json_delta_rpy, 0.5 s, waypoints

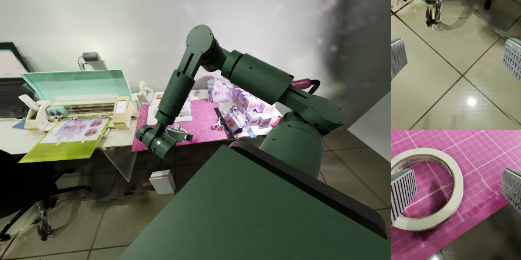R 477 -386 42, 22 -67 -71, -95 -31 1, 77. L 605 435 -214, 72 2 -69, 0 -100 -3, 85. Base. Head -49 46. Camera 92 -42 581, 47 -54 -70, -76 -65 -1

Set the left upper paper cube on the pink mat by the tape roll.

{"right": {"position": {"x": 26.2, "y": -145.1, "z": 72.8}, "rotation": {"roll": -0.2, "pitch": -4.3, "yaw": -18.5}, "grip": 0.92}, "left": {"position": {"x": -0.1, "y": 0.1, "z": 0.0}}, "base": {"forward": 0.0, "left": 0.0, "turn_left": 0.1}, "head": {"pan": 0.1, "tilt": 0.0}}
